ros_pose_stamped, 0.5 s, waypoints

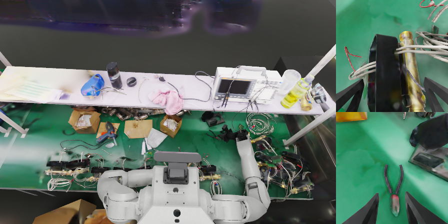R 620 -394 105, 46 58 -67, 79 -62 1, 40. L 366 -102 78, 59 -33 -73, -64 -75 -18, 88. Camera -96 46 1502, 55 0 -84, 4 -100 3
right_pose: {position: {x: 0.6196, y: -0.3942, z: 0.1053}, orientation: {x: -0.820, y: -0.400, z: -0.369, w: 0.176}}
right_gripper: {position: 0.0396}
left_pose: {position: {x: 0.3657, y: -0.1023, z: 0.0777}, orientation: {x: 0.862, y: -0.353, z: 0.362, w: 0.044}}
left_gripper: {position: 0.0883}

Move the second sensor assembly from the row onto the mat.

right_pose: {position: {x: 0.6198, y: -0.3942, z: 0.1053}, orientation: {x: -0.819, y: -0.401, z: -0.370, w: 0.176}}
right_gripper: {position: 0.0402}
left_pose: {position: {x: 0.3820, y: -0.1088, z: 0.0661}, orientation: {x: 0.861, y: -0.352, z: 0.365, w: 0.044}}
left_gripper: {position: 0.0452}
